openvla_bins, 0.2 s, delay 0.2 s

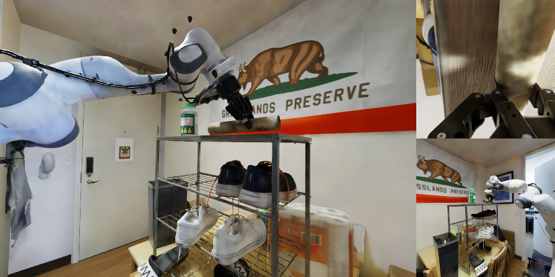R 142 -49 551, 54 84 1, 55 -35 76, 34. Camera 601, 2 -100 3

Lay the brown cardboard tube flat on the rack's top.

128 127 128 128 129 127 1
